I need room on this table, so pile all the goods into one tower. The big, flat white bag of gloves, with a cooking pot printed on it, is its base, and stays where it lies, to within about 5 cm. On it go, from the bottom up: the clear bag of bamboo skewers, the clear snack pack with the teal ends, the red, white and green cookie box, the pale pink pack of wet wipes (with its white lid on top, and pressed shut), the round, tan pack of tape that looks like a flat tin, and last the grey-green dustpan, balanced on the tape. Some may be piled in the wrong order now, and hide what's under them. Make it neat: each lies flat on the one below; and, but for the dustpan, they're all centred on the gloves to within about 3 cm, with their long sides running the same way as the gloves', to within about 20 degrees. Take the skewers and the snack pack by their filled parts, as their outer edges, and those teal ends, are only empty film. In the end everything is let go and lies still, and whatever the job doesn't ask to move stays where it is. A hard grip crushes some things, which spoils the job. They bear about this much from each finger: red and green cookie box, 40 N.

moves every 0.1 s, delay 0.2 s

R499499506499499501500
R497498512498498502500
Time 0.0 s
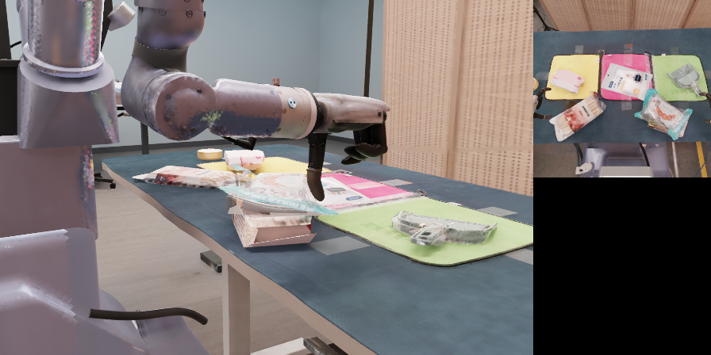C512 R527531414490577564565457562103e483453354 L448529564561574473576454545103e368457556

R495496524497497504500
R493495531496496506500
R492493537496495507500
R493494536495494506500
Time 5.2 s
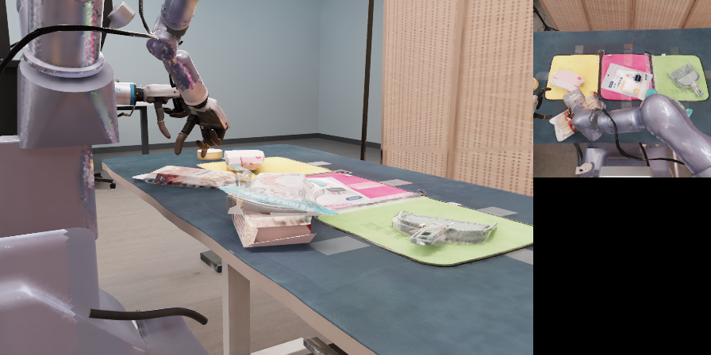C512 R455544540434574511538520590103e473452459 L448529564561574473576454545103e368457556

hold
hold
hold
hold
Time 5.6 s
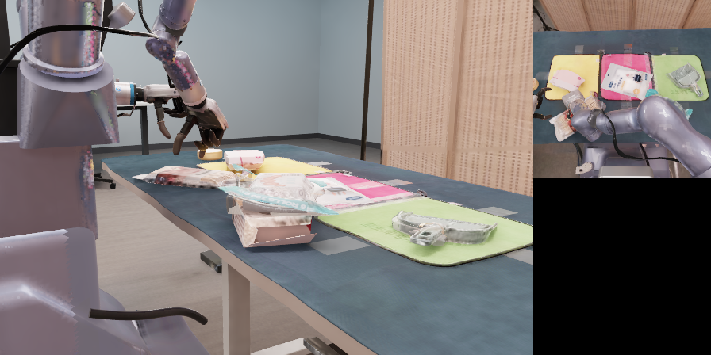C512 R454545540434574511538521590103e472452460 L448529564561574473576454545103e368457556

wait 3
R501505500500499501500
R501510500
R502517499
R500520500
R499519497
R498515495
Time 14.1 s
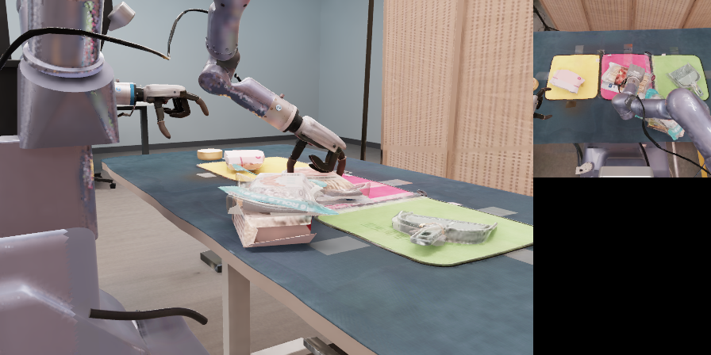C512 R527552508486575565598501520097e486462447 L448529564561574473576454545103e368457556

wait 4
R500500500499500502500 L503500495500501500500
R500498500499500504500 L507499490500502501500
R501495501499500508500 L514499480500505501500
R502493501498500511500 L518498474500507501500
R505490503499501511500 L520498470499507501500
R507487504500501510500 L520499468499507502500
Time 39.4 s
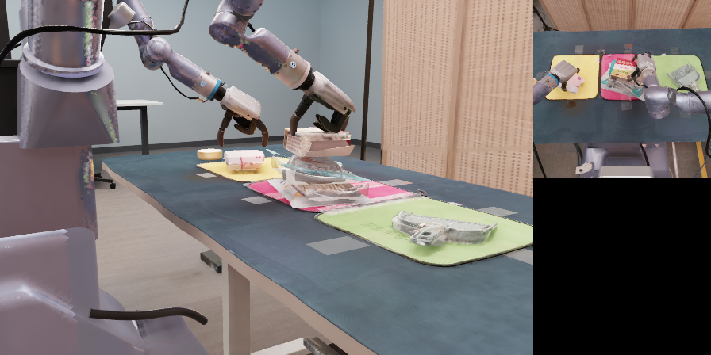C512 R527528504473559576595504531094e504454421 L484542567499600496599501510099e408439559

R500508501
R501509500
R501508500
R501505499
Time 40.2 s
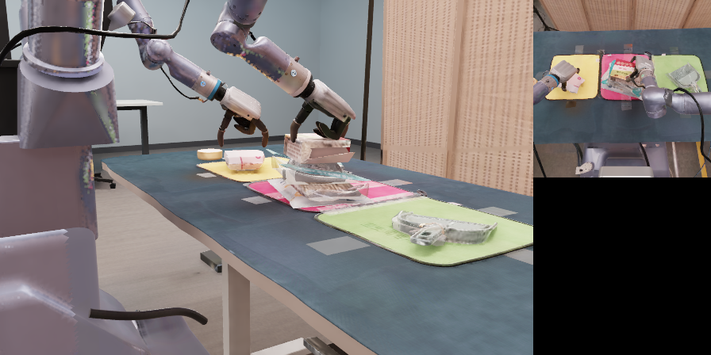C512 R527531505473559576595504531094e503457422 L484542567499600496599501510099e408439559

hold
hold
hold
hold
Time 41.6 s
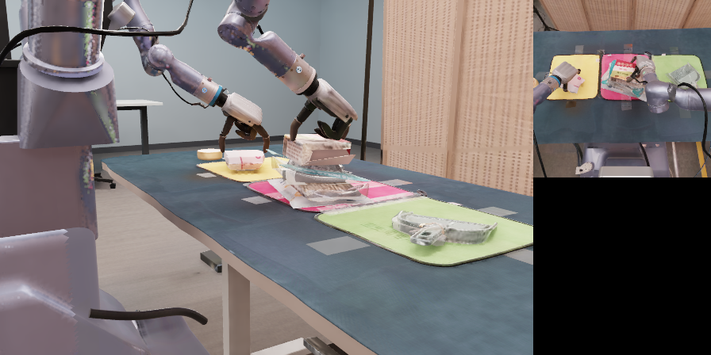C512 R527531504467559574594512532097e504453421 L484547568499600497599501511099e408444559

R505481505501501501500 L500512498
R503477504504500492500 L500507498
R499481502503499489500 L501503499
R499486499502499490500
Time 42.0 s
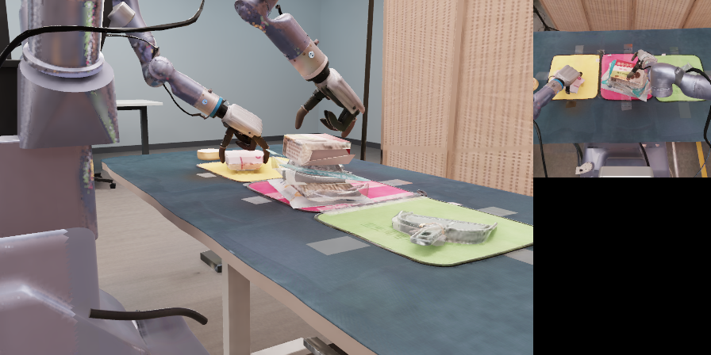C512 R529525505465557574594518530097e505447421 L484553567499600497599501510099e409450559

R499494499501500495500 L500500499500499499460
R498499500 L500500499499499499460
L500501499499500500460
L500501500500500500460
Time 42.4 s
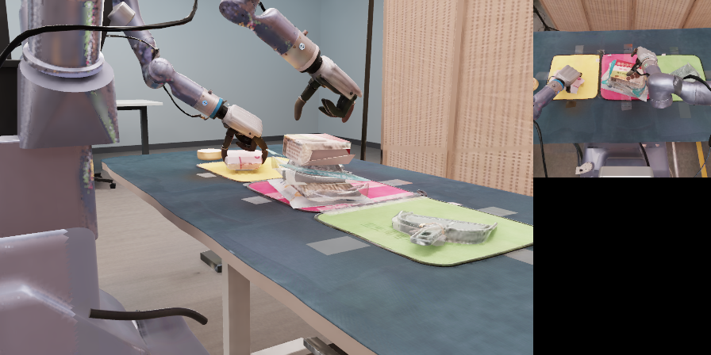C512 R529520506470558576595507532097e505447421 L485553567500600497599501511083e409451558

L500500500500500500460
L500500499500500500460
L500498499
L500495500
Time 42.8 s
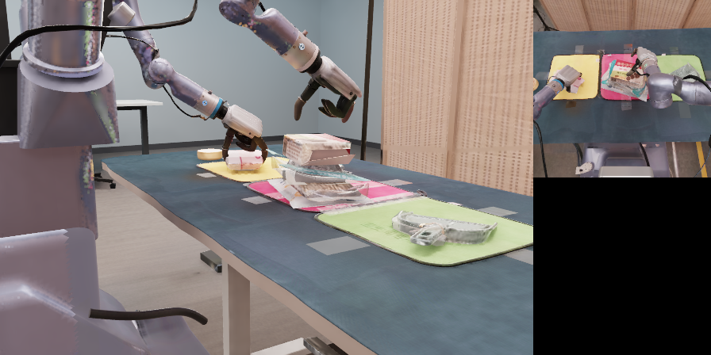C512 R529520506470558576595507531097e505447421 L485553567500600496599500511078e409451559

L500490501
L501487502
L502487503
L502488503
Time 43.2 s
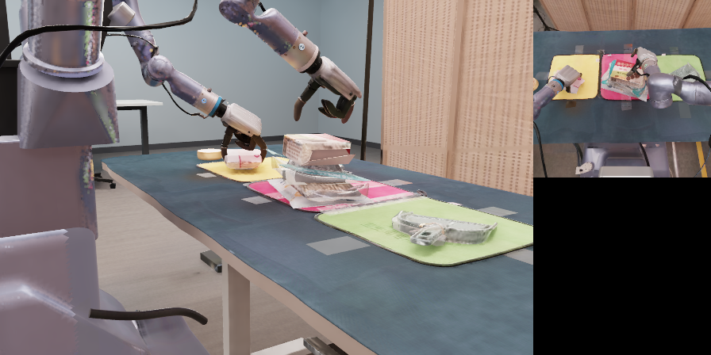C512 R529520505470558576595508531097e505447421 L484552566499600495599501511078e409449559

L502489503
L502490503
L503490503
L503490503
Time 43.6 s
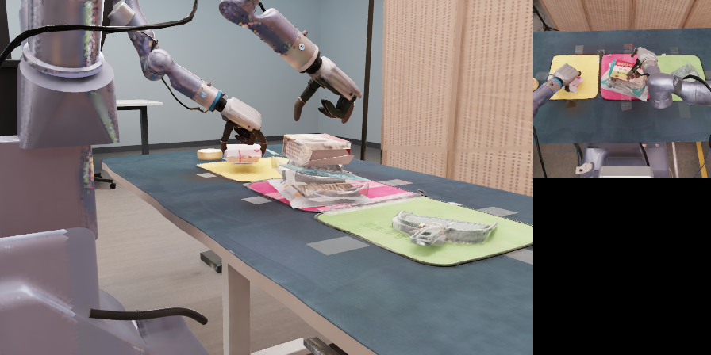C512 R529520505470558576595508531097e505447421 L484548566499600495599501511078e408446559

L502493502
L502496502
L502497502
L502498502
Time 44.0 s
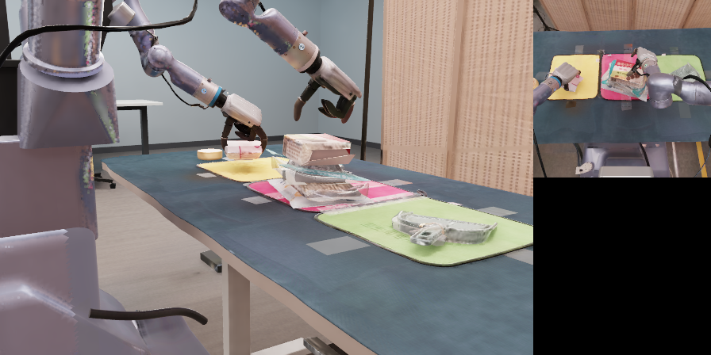C512 R529520505470558576595508531097e505447421 L484546567499600496599501511078e408444559

L502498502
L502498502
L501498501
L501498501
L501498501
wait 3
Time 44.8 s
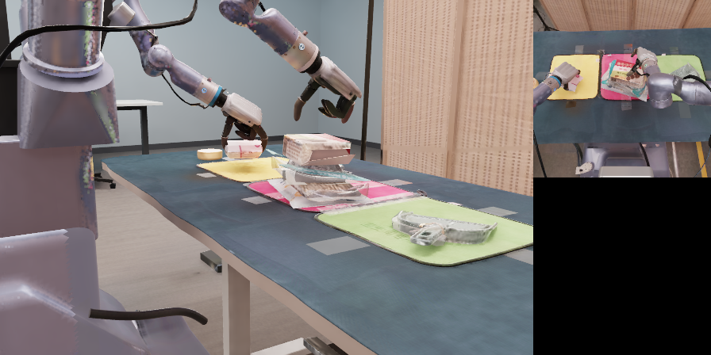C512 R529520505470558576595508531097e506447420 L484546567500600496599501511078e408443559

hold
R499498499502499501500 L502496496497500499490
R498496498505499502500 L504492492495499498490
R497493495509498503500 L506485486490498497490
R495491493512498504500 L507481480485496496490
R495490492513498505500 L509477480484496495490
R495490492514497505500 L508477478484497495490
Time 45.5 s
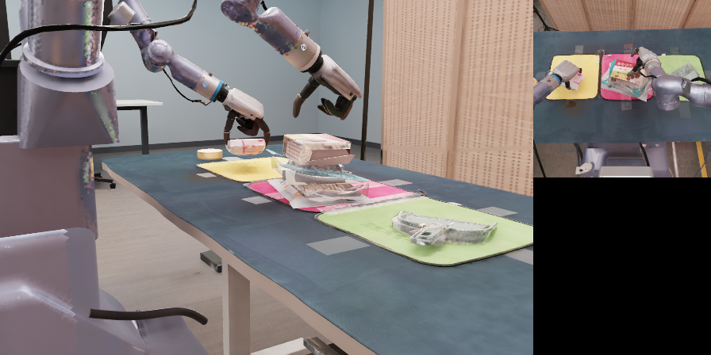C512 R528519505468552579594508533097e507447416 L486542564503599488599499513078e407442560

R495490492514497505500 L508477479484497496490
R495491491513498505500 L508477478484497496490
R494490492513498505500 L509477478484497495490
R494490492514498505500 L509478477484497495490
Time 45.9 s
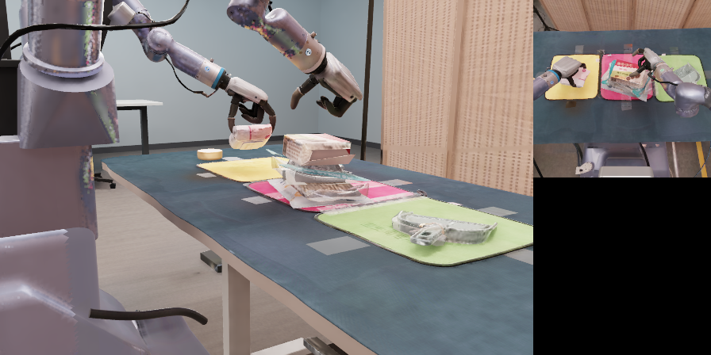C512 R526514502462531587592507538097e507452400 L491531553512592463598495519078e401439561

R494490492514497505500 L509478478484496495490
R493491493514497506500 L509477477484496495490
R493490493514497506500 L509477477484496495490
R494491492513498505500 L509477477483497495490
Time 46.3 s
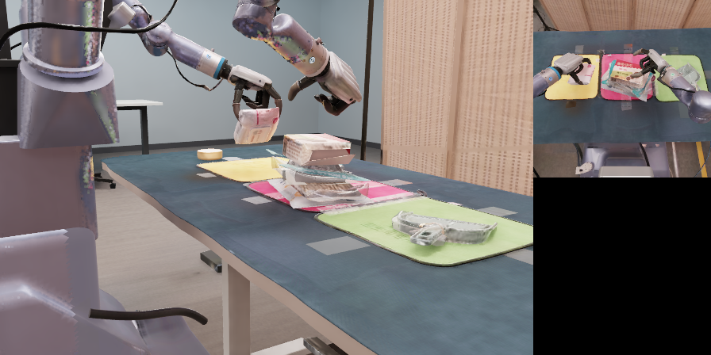C512 R524509499458510590591506542097e503459387 L495522544521580444596492526078e396440561

R495491492513498505500 L509478477483497495490
R495491492514498505500 L509478477483497495490e497505500
R495491492514498505500 L509477475482496496490e500504500
R495491492514498505500 L510477477485497495490
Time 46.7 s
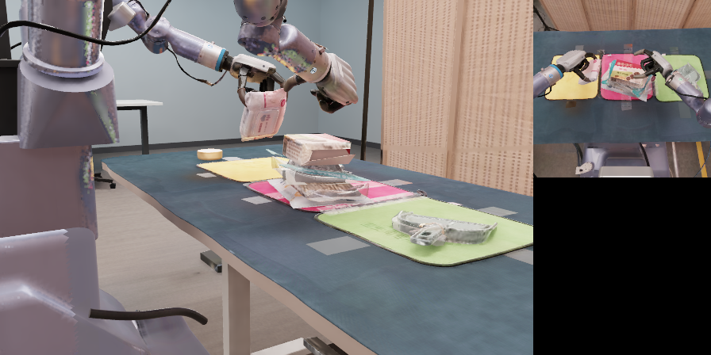C512 R522505496455490589589504546097e494469377 L499512535530563428594492532078e393443562

R495490493513498505500 L511476476483496495490
R496491493513499505500 L510477477482496495490
R496493495510499504500 L511478476482496494490
R497496496506499503500 L510481476482496494490
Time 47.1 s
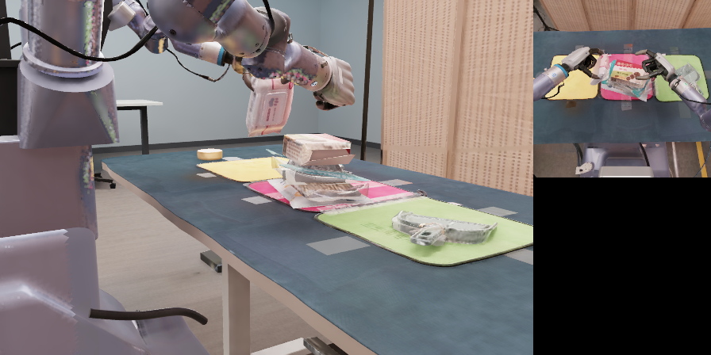C512 R520501494454470583587501549097e482481372 L503503526537544418592494538078e393445561

R499498498 L506489485488497497490
R500500499 L505492487490498498490
L507491486489497497490
L507491482488498497490
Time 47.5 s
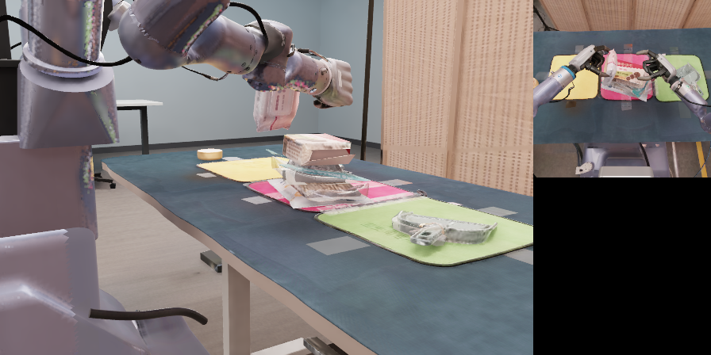C512 R520499492454462581587500549097e476487372 L506497518543525413590496543078e394451561

L505494489492498498490
L504495492493499498490
L503495491494499498490
L502496491494499498490
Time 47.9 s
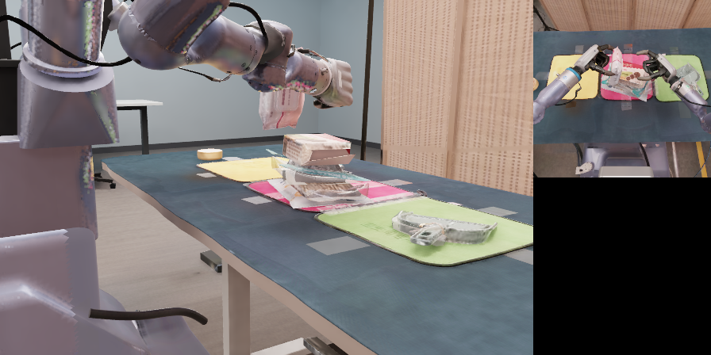C512 R520499492454462581587500550098e476487372 L509494513546512412589498546078e396456560

L502497492494499499490
L503497493494499499490
L503496493494499499490
L503496492495499498490
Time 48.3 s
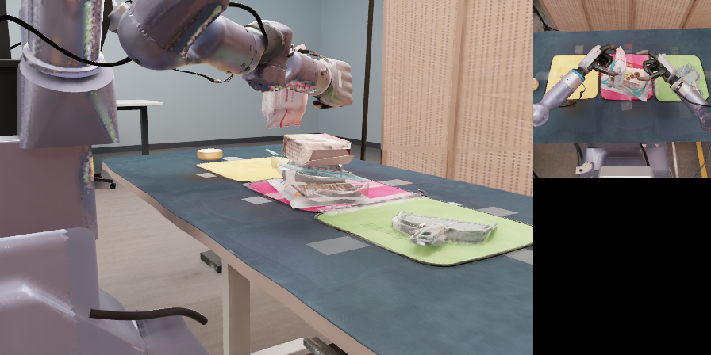C512 R520499492454462580587500550098e476487372 L510493510547506412588499547078e396459559

L502497495496499499490
L501498497
hold
hold
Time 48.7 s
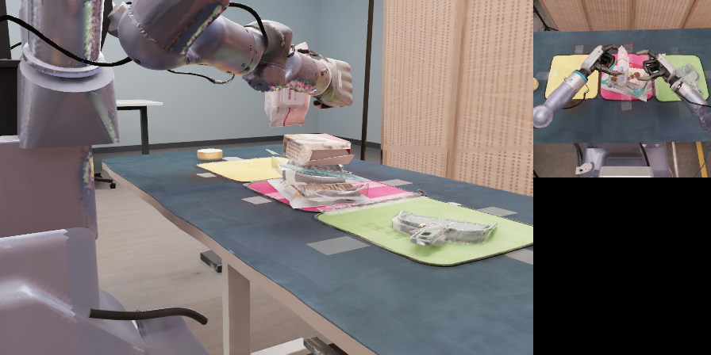C512 R520499492454462580587500550098e476487372 L511492508549501413587500549078e397462558

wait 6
R498501503
R497503506
R494508512
R492511516
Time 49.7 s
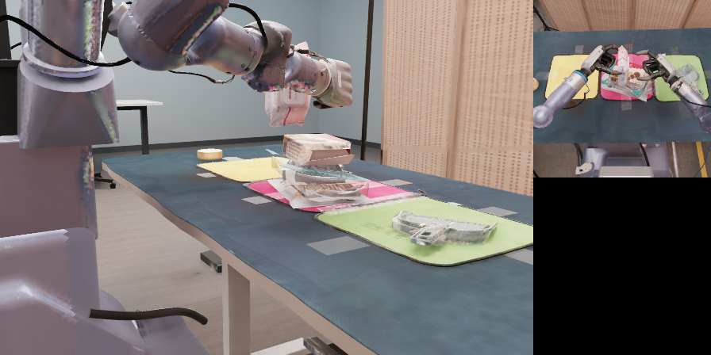C512 R519500493454462580587500550098e475487373 L511492508549500413587501549078e397462558

R494508511
R494505510
R495506510
R494505510
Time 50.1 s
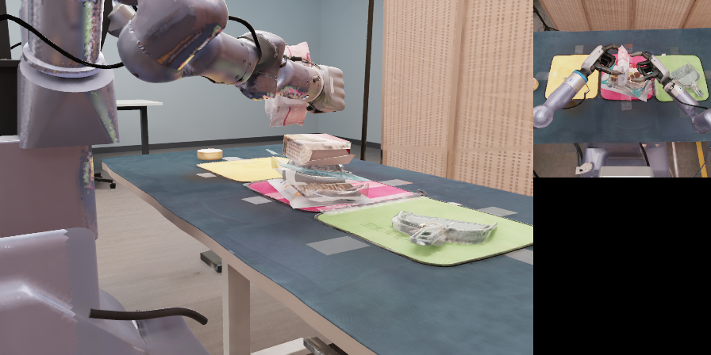C512 R517502498454462580587500550098e474490377 L511492508549500413587501549078e397462558

R496503508
R497501507
R496501507
R495500507
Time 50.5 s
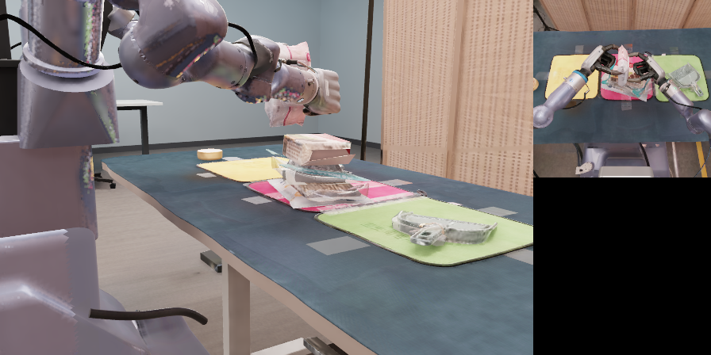C512 R515503501454462580587500550098e474492379 L511492508549500413587501549078e397462558

R495499508
R495499508
R496500505
R498500502
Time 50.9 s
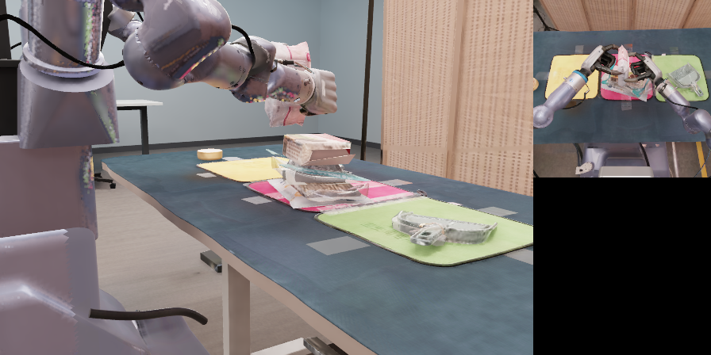C512 R514504503454462581587500549098e474492381 L511492508549500413587501549078e397462558

hold
R499500501500500500460
R499500501500500500460
R500500501500500500460
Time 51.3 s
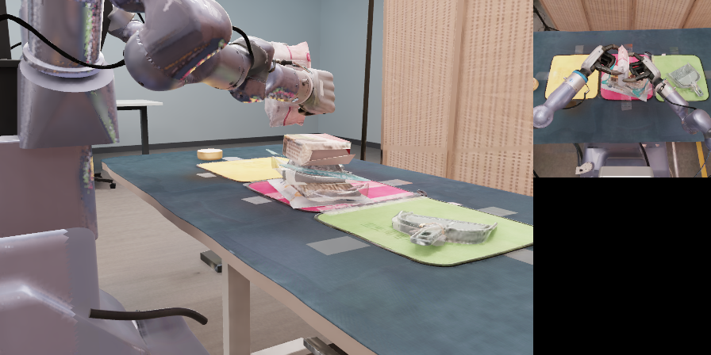C512 R513504504454462580587500550091e474492382 L511492508549500413587501549078e397462558

R501500500500500500460 L499501498
R501500500500500500460 L499501498
R501500500500500500460 L499501498
L499500498
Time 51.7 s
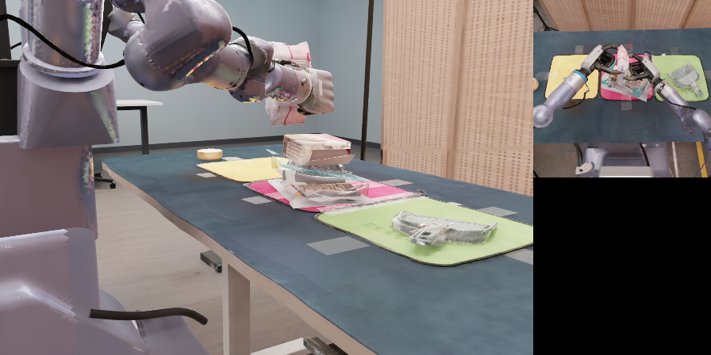C512 R513503505454462580587500550076e474493382 L511492509550500413587501550078e397462558

L499500498
L499500498
L499500498
L499500498
L499500498
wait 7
L499501499500501500532
L499501499500501500532
R502501499 L499501498501501500523
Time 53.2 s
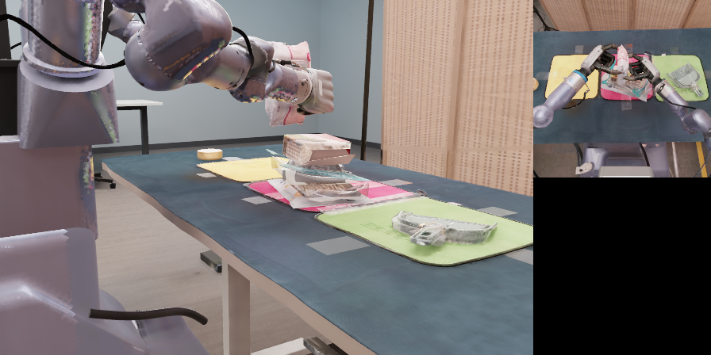C512 R513503505454462580586500550075e474493382 L511491509550500413587501550078e397462558

L501500502501499500505
L501500503
L501501504
L501501503
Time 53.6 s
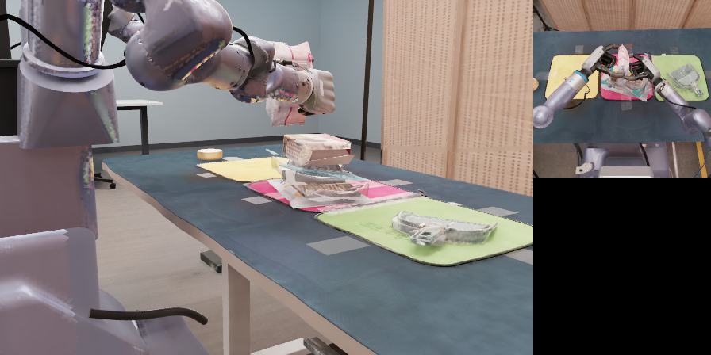C512 R513504504454462580587500550075e474492382 L510491507548500412588501548097e397462558

L498500507
L495500511
L490500521
L486499527
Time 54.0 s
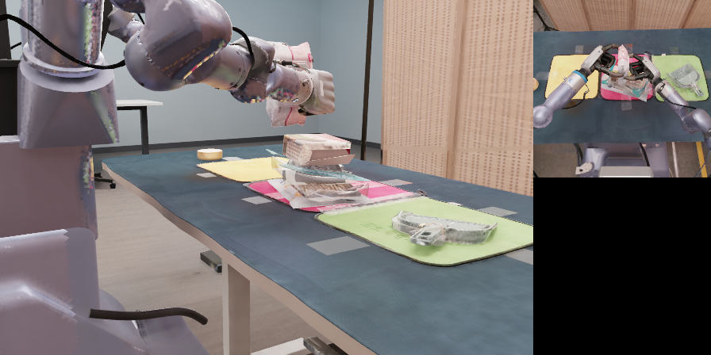C512 R513504504454462580587500550075e474493382 L510491508548500412588501548097e397462558

R500499500497500499490 L484502531
R501499501495501498490 L484504530503499502500
R501499502489501495490 L485509531506498505500e480488501
R501500503484501493490 L486511531508498506500
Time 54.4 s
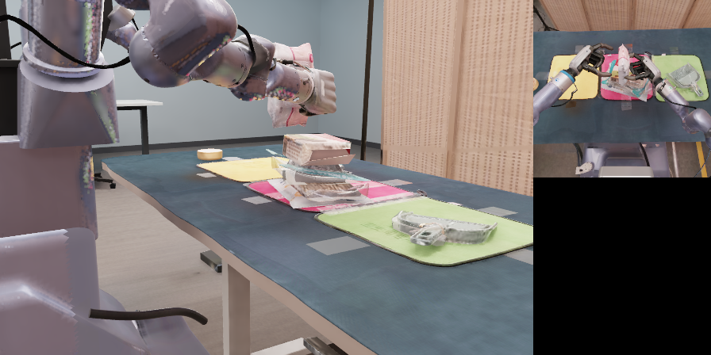C512 R514504504455465582587501549075e478490381 L505491519549500413587501549097e386462558

R502500502482501492490 L486514531509497507500
R502500502482501493490 L486515531509497508500
R503499503482501493490 L486516530509497508500
R503499503483501492490 L485517530509497508500
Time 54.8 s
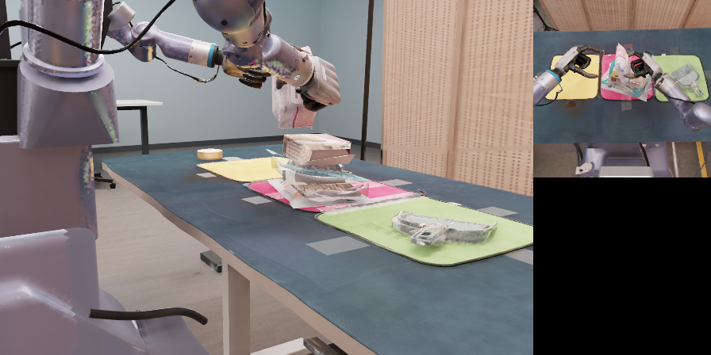C512 R515504505455483588589503546075e492477382 L500495529550512414586502551097e380456559

R503499503483501492490 L485517530509497509500
R504500502482502492490e518459536 L485516531509497509500e501474502
R505500503482502492490 L486515531509497508500
R504502503483501491490 L487515530510497508500
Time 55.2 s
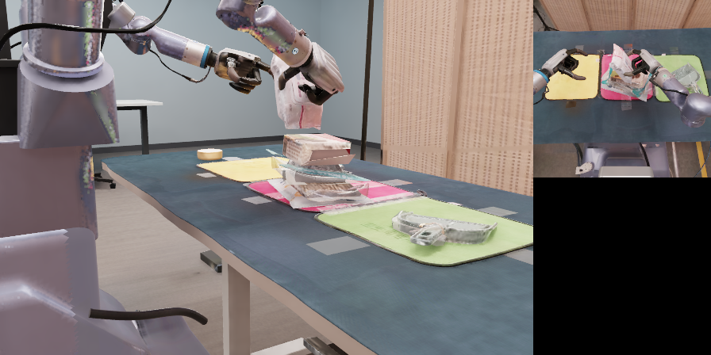C512 R517505505457510590590506543075e504460392 L494502541551528419584506555097e378447560

R505503503483502492490 L487515530510497508500
R507504502482503492490 L487514530509497508500
R507504503483502492490 L486515531509497508500
R507505503483502491490 L487515530509497508500
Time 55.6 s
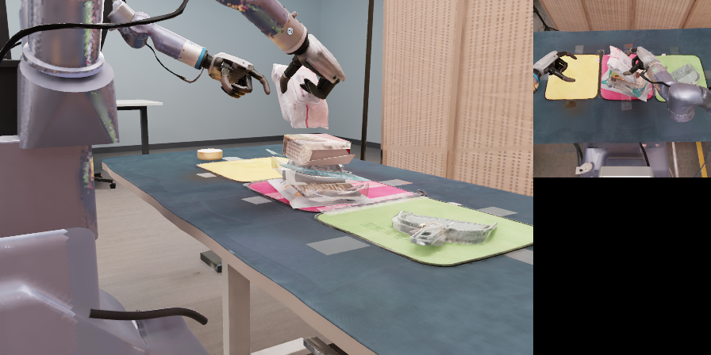C512 R519507506462540583592507538075e507447409 L487509554550546426580508559097e380438560

R507507502483503492490 L487515530509497508500
R506508503483502492490 L487514530509497507500
R506509503483502492490 L487514531509497507500
R506510503483503492490 L487514530509496508500
